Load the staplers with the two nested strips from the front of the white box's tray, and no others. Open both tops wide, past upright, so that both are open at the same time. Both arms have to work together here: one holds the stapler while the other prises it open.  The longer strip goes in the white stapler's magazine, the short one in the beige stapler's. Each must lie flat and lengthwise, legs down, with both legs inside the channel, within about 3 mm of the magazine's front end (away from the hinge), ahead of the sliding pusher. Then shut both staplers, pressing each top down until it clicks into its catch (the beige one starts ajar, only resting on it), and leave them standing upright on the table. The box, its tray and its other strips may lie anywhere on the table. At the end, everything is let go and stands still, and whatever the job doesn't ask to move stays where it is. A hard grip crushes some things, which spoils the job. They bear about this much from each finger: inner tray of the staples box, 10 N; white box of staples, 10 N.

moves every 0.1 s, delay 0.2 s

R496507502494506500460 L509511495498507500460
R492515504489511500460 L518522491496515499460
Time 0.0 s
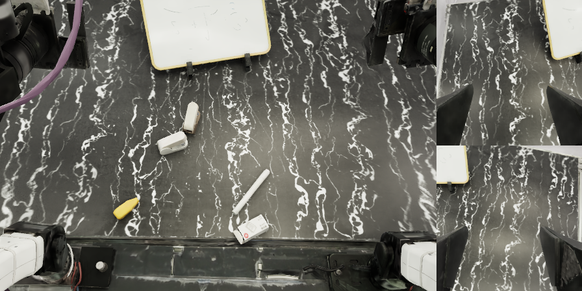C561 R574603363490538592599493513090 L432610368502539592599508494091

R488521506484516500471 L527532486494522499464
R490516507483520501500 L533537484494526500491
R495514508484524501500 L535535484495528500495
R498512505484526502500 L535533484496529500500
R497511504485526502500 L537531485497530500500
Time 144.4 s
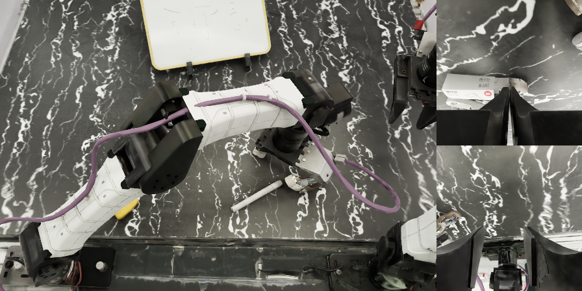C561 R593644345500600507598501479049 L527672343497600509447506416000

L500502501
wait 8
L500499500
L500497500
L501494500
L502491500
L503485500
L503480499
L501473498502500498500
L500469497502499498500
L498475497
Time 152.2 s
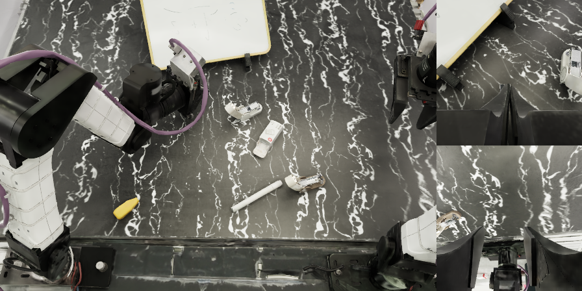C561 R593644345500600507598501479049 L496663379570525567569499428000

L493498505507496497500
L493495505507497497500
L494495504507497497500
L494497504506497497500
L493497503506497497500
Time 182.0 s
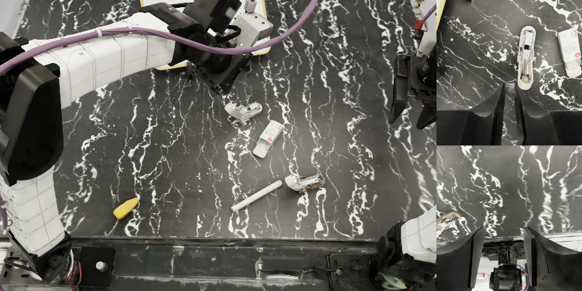C561 R593644345500600507598501479049 L508647368547581535560500420011

L526496475499505502500
L525501476498505503500
L530502472498506504500
L525504477498505503500
L525505474498506504500
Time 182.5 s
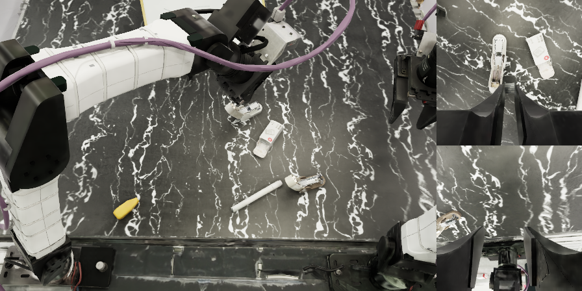C561 R593644345500600507598501479049 L517644360549581532555500416011

L525505475498505504500
L531503472498506504500
L525504476498505504500
L524505474498506504500
L523505474498505505500
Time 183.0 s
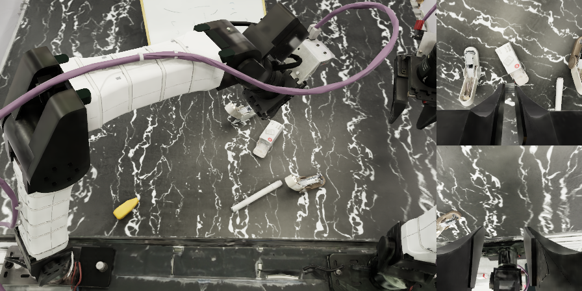C561 R593644345500600507598501479049 L529644351550582527547501412011

L529505471498506505500
L523505475498505504500
L523506473498506505500
L522506474498506505500
L529504471499507505500
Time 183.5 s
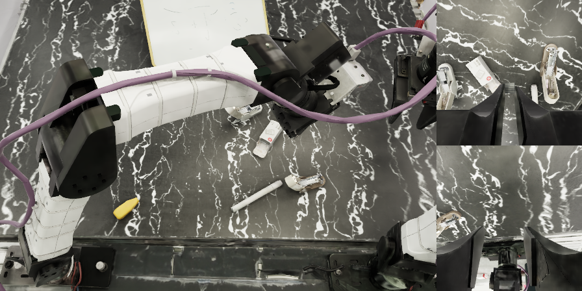C561 R593644345500600507598501479049 L542644339551584522538501408011

L522505475499506504500
L518516474497505508500
L513523479496504510500
L514527482496503510500
L506525484497503510500
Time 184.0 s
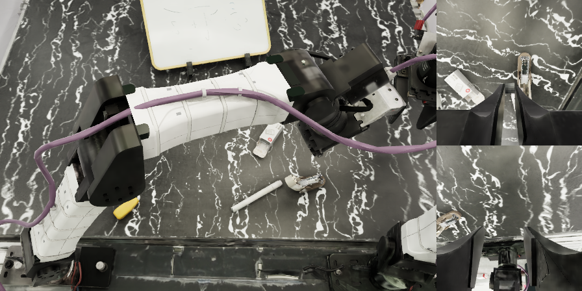C561 R593644345500600507598501479049 L552644331550585517531501405011

L498524486497502510500
L496519491498501508500
L496517496498500507500
L496517497498500507500
L496517497498500507500
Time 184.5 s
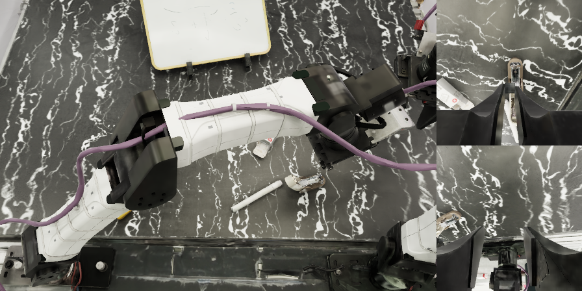C561 R593644345500600507598501479049 L556652327543589513528500404011

L495516496498500506500
L495515496498500506500
L496514496498501506500
L496514497499501505500
L496512497499501505500
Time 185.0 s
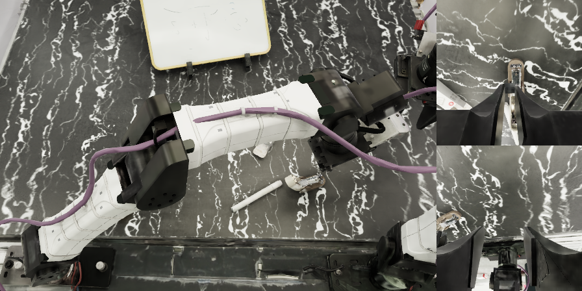C561 R593644345500600507598501479049 L556656327539591512529500404011

L495509496499501504500
L495508496499501504500
L495507496499501504500
L495507496499501504500
L496507496499501504500
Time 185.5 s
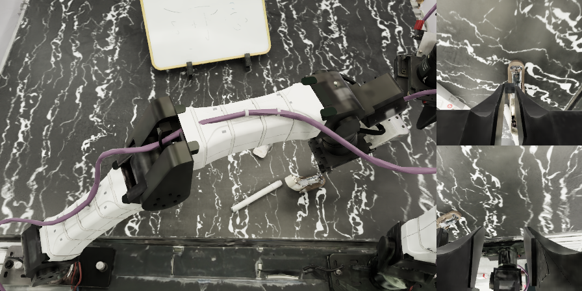C561 R593644345500600507598501479049 L556658327538592512529500404011

L497506497
L498503497
L499501498
L500498498
hold
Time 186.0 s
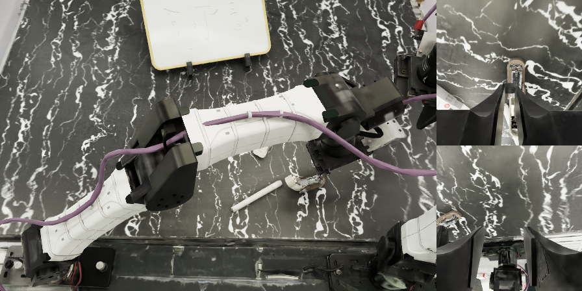C561 R593644345500600507598501479049 L555660327535593511529500404011

L501498501
L501498501
L501498501
hold
hold
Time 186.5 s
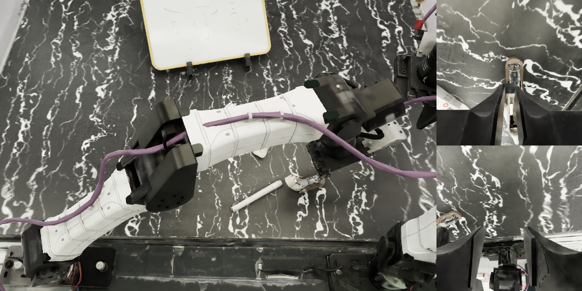C561 R593644345500600507598501479049 L555660326535593510528500404011

L501502498
L502504496501500499500
L503506494
L503508494
L504504496
L504501499500499497500
L503501501500498497500
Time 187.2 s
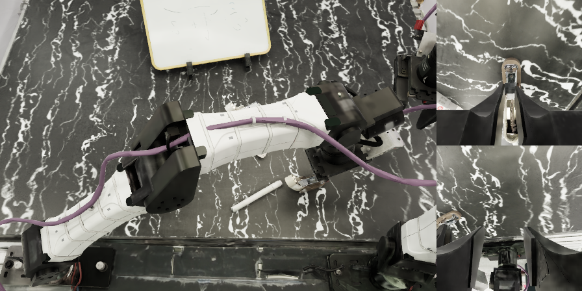C561 R593644345500600507598501479049 L555663325533594510527501404011

L502499501500498497500
L502497501500498497500
L502495501500498497500
L501493501500498497500
L501493501500498497500
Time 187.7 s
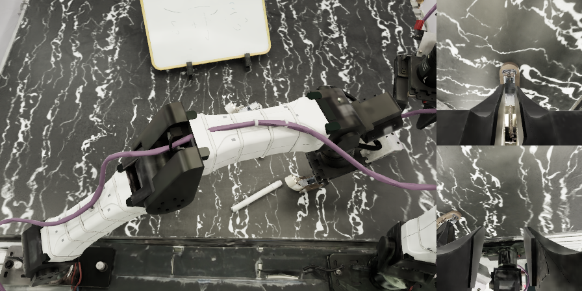C561 R593644345500600507598501479049 L555665324534594510527501404011

L501494501
L501492501
L501491501
L501491501
L501493501
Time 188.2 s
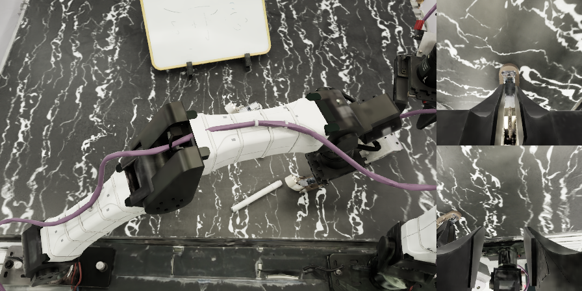C561 R593644345500600507598501479049 L555666324534593511528501404012

L501496501
hold
hold
hold
L499503500501502501500
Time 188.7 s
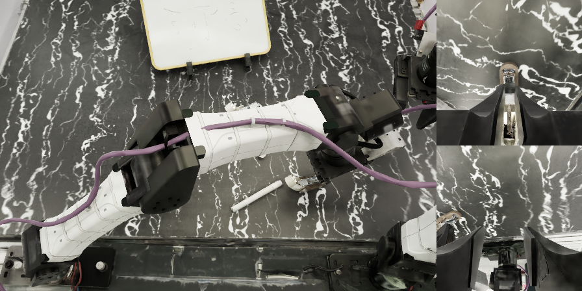C561 R593644345500600507598501479049 L556663324536593511529500404012

L499505501502504501500
L499507501502504501500
L499507502502504501500
L501504502502504500500
L501503502502504500500
L500502503502504500500
L500502503502505501500
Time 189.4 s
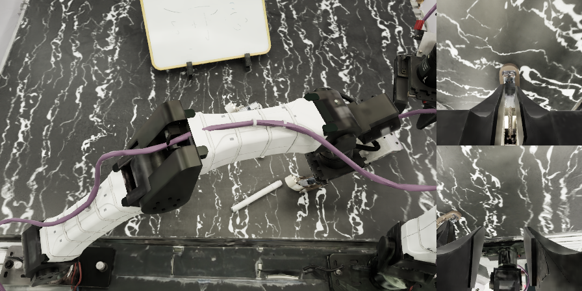C561 R593644345500600507598501479049 L555665324535593511527501404012

L500502502502503501500
L500501500501501500500
L500501500500499500500
L500501500499497500500
L500501500499497500500
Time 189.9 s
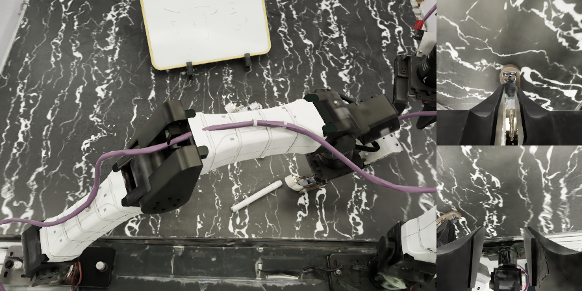C561 R593644345500600507598501479049 L555666325536593511525502403012

L500501500499497500500
L500501501500499500500
L500501501501502501500
L500502501501503501500
L500502501501503501500
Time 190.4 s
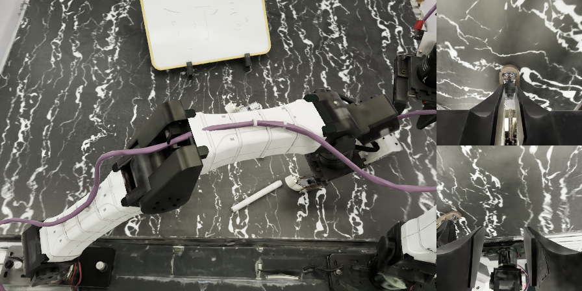C561 R593644345500600507598501479049 L555666324536593511527501404012

L500502502
L500502501501502501500
L500502501
L500502501
L500502501
L500502501
L500502501
L500503501
L499503501
L499504500
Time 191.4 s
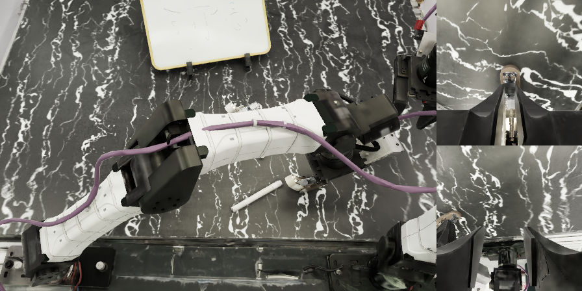C561 R593644345500600507598501479049 L556666325536593511525502403012

L498505500
L498505499
L498506500
L498506499
L498505499
L499505499
L498505499
L499504500
L499502500
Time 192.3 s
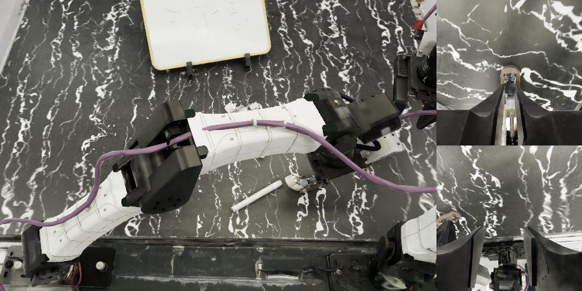C561 R593644345500600507598501479049 L556666325536593511525502403012

hold
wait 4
L499501499500500500510
L499501499500500500510
L499501499500500500508
hold
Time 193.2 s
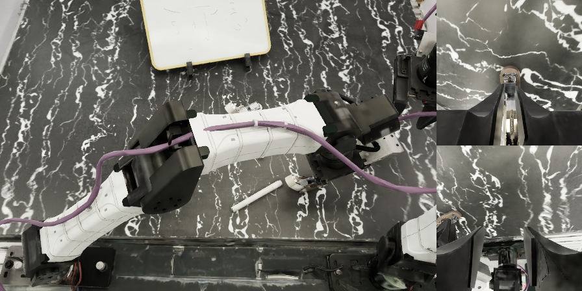C561 R593644345500600507598501479049 L556666325535593511525502403016

L502497501
L502497501
L502497501
L502497500
L502491500
L502485500
L497472499501497493500
L492459497502495488500
L492461497502496489500
L503457501503497488500
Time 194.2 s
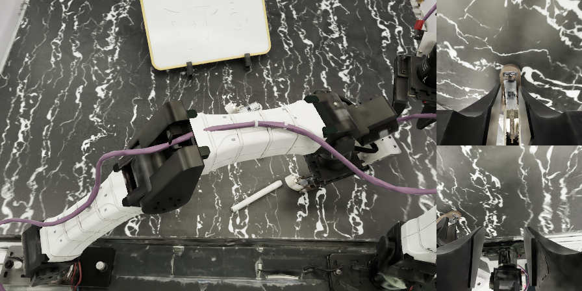C561 R593644345500600507598501479049 L553668324534593511526502403021

L515464505503498488500
L511479503502499492500
L507483502501499494500
L507484501501499495500
L505485501501499496500
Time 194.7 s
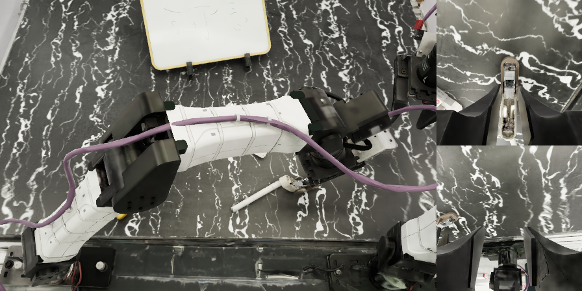C561 R593644345500600507598501479049 L552661323539591513528501404021

L504485500501500496500
L503486501501500496500
L503488502501500497500
L502494501
L501502500
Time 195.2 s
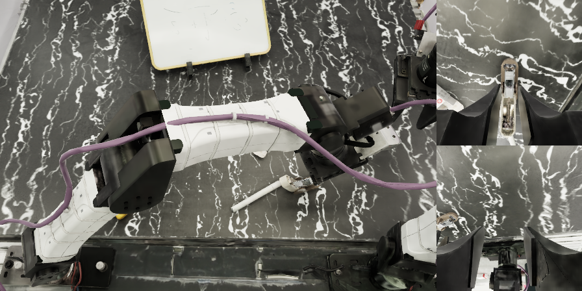C561 R593644345500600507598501479049 L553658324543589514529501404021

L500505499
L499506499
L499506500
L499506500
L499506499
L499506499
L498507499
L498507499
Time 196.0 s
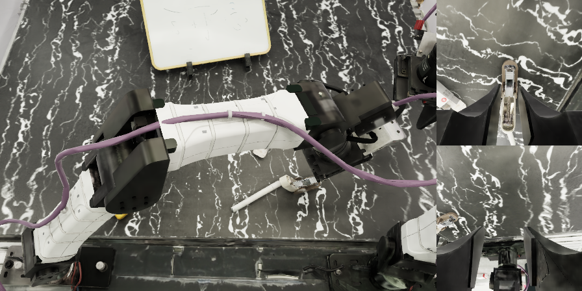C561 R593644345500600507598501479049 L554655324545588514529501404021

L498507499
L498507499
L498506500
L498505499
L499503499
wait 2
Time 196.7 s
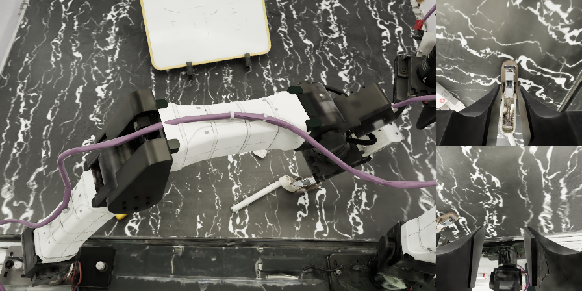C561 R593644345500600507598501479049 L553657324543589514529501404021

hold
R492503496498507501500 L500485500500500500479
R485506491496514501500 L500470500500500500479
R485506491496513501500 L500470500500500500487
R480509487494517502500 L490469497502501495500
R478509485494520502500 L476476493503501492500
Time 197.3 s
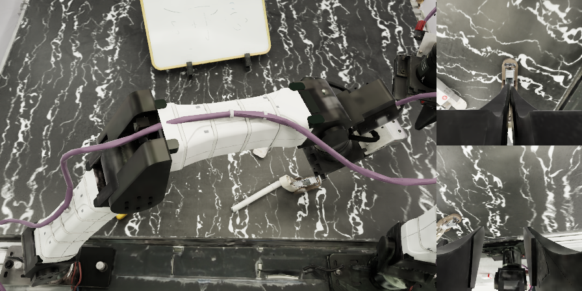C561 R593644345500600507597501475049 L553655324543589514529501404000

R474510482493524502500 L462481489505502486500
R471510480493526503500 L467467490508503475500
R470508481494527503500 L476459495512504465500
R470508481494528504500 L484460500513504462500
R470508482494528505500 L486473501513504463500
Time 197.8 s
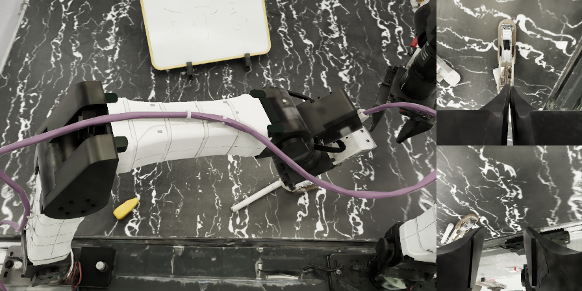C561 R584648340499600498588500453049 L537653318546588513528500404000

R469509482494528505500 L486482501513504465500
R468509483495528506500 L496498502511504472500
R468508484496528506500 L506507505509503477500
R476505490498522505500 L517500509508503482500
R476505490498522505500 L517493509507502486500
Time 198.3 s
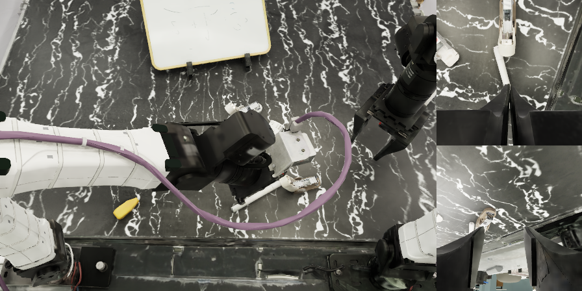C561 R576652334494599492572499430049 L524654315568572518527498404000

R474507490497523506500 L514488508506502490500
R472509486496524506500 L510488507505502492500
R473507486497522507500 L505492505504502495500
R476505490498520506500 L504494504503501496500
R483503494499515505500 L502496503503501497500
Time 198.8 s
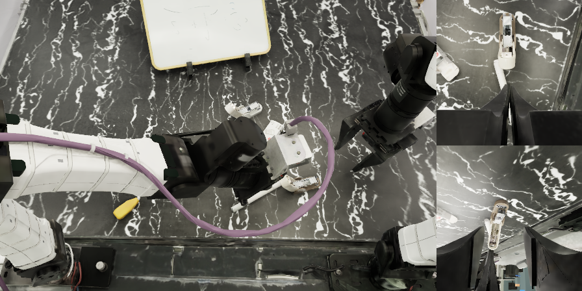C561 R566655329486599491550499413049 L528655316576562519525499403000

R485503495499513504500 L501497501
R486503494498511504500
R486504492498510504500 L500498501
R486503492498509504500 L500498500
R487503492498509504500 L499498500
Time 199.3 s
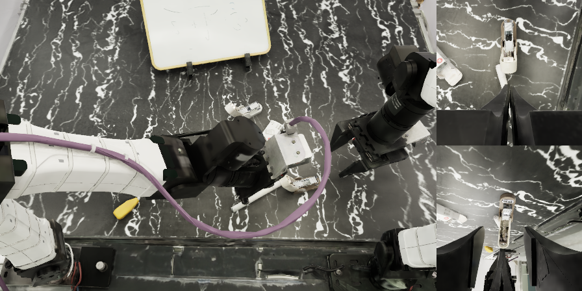C561 R562657327481598493536501407049 L529655317578559520524501403000

R487503492498509504500
R489502493498508503500
R491502495498505503500
R494501496499503502500
R495501496499502502500
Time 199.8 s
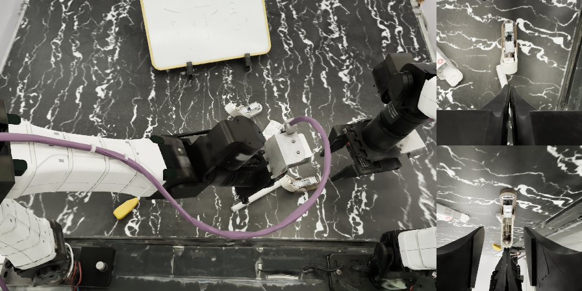C561 R559658326478597494527501404049 L529654317578559520524501403000

R496501495
R496501494
R496501495
R497500496
R498500499
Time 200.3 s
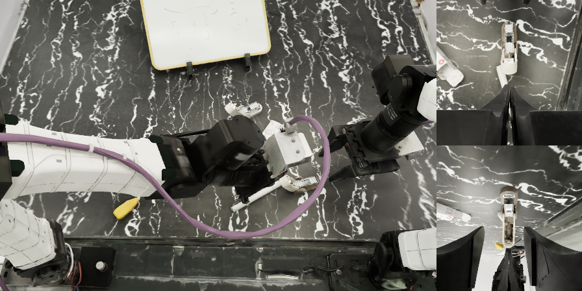C561 R558658325476597495524501403049 L529654317579558520524501403000

L499502500
hold
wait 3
R499512498
R498522497
R498522497
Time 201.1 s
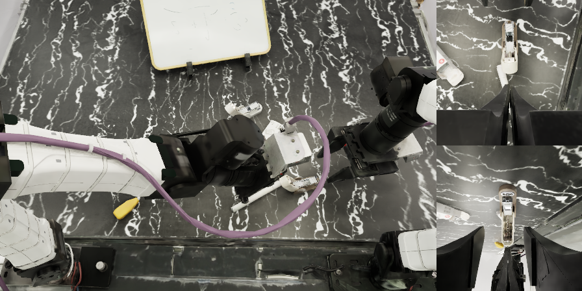C561 R557658325475597495524501403049 L529654317579558520524501403000

R498521502
R498519506
R498520505
R499516504
R499513505
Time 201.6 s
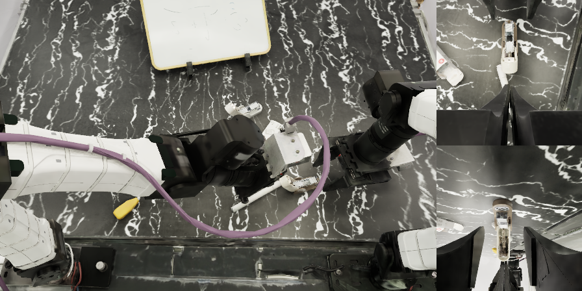C561 R556665323475597494524500403049 L529654317579559520524501403000

R499511505
R499512503
R499512501
R500512501
R500512502
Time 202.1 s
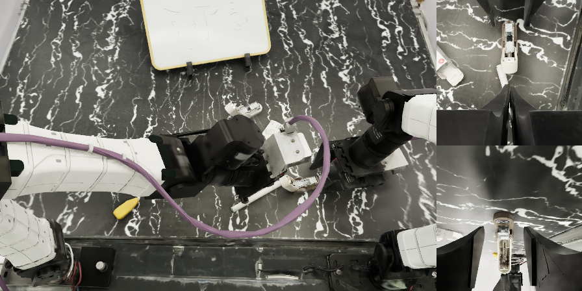C561 R556670324475597495524501403049 L529654317579559520524501403000

R500510502
R500507502
R500504502
R500503501
R500503500
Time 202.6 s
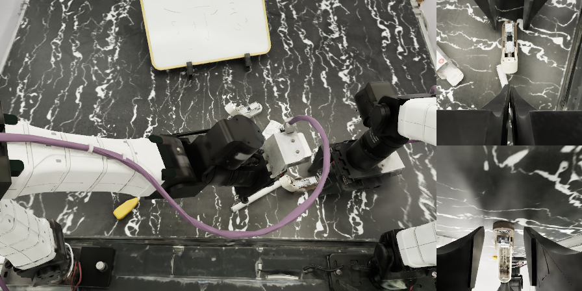C561 R555673324475597495524501403049 L529654317579559520524501403000

R500502499
hold
hold
hold
R501501500499501500460
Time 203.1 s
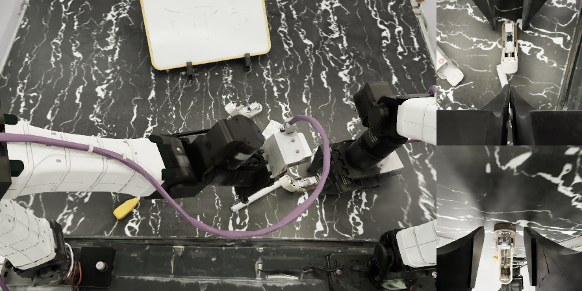C561 R555673324475597495524501403049 L529654317579559520524501403000

R501500500500501500460
R501500500500501500461
R501500500500500500474
R501500500500500500474
R501500500500500500474
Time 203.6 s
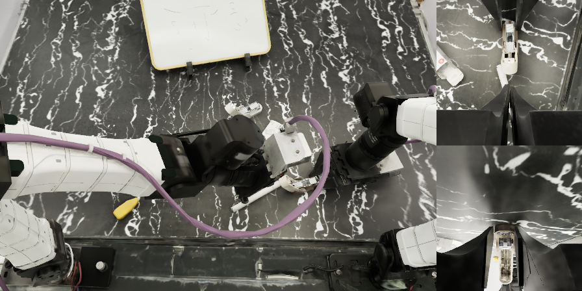C561 R555673324475597494523500403026 L529654317579559520524501403000

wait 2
R501501500
hold
R500502500
R500503499
R500503499
R501503500
R501502500
R501502500
R501502500
R501502500
R500502500
hold
L505506501
L510511503500501501500
L518511505
L525505507
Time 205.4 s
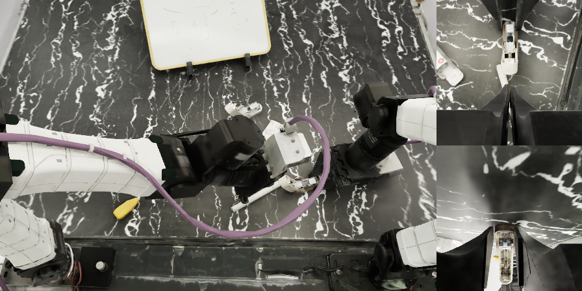C561 R555674324474596494523501403026 L529655317578559520524501403000

L534491510502502496500
L538484510503501494500
L537484510503501494500
L535488508502501496500
L533490508502501497500
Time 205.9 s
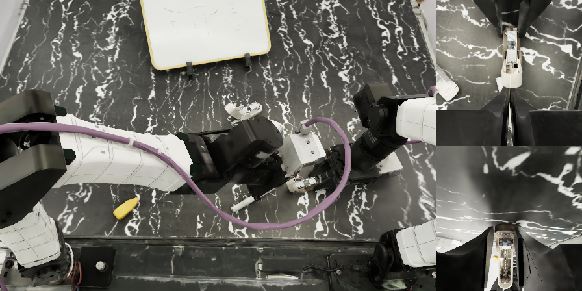C561 R555674324474596494523501403026 L535660320576562519524500403000

L533490507501501497500
L531493505
R501502500 L528496503
L521497499
L515500497
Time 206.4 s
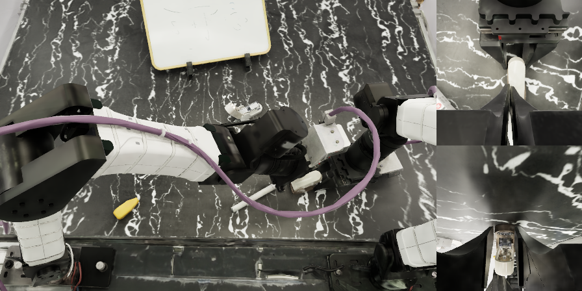C561 R555674324474596494523501403026 L546659324578560519524501403000

L512502496
L511505495
L510507495
L509506495
L508503495
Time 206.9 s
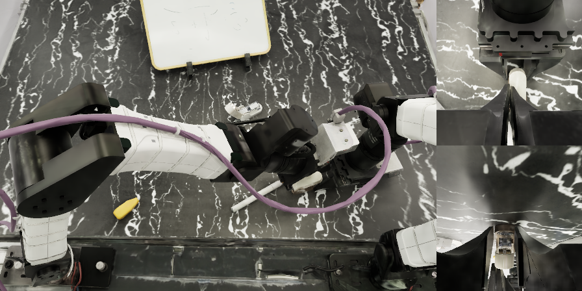C561 R555674324474596494523501403026 L550661325578560519524501403000

L507504495
L506506495
L506508494
L505510494
L504511494
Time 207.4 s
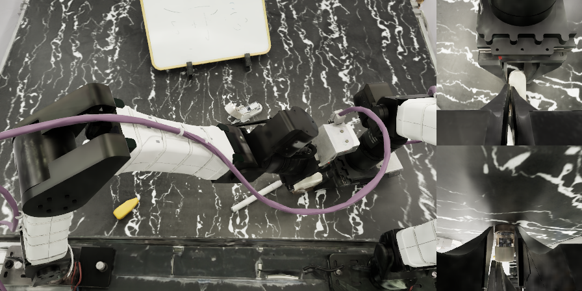C561 R555674324474596494523501403026 L550661325578559519524501403000

L503510494
L502510493
L501510492
L501510492
L500510493
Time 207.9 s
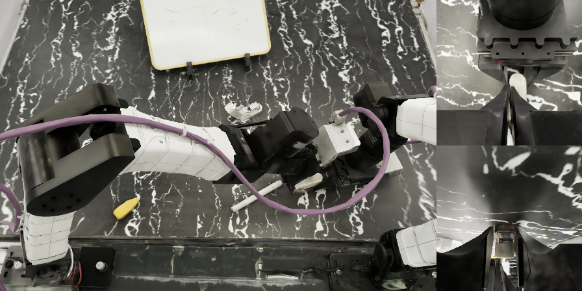C561 R555674324474596494523501403026 L552661326579558520524501403000

L499509493
L498507495
L496506496
L496506497
L496505498
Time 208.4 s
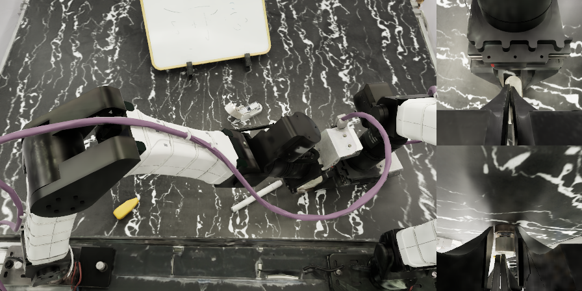C561 R555674324474596494523501403026 L553662324580557520523501403000

L496506498
L496505498
L496505498
L496505498
L496505499
L496504499
L497504500
L497504500
L497503500
L497503500
L497503500
L497503500
L498500499
L498496498
L498493498
L499490497
L497485496
L496481496
L495477497
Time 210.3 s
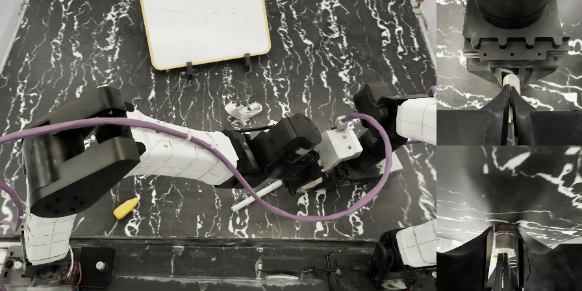C561 R555674324474596494523501403026 L552663324579558519523501403000

L496473498
L499474500
L502477501502500497500
L506478502502500495500
L507477503503500494500
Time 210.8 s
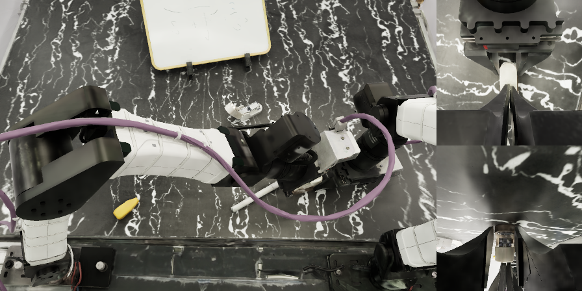C561 R555674324474596494523501403026 L548662322576563518523500403000

L508477503503500494500
L508477503503500494500
L508477504503500494500
L510477505503500493500
L511477505503500492500
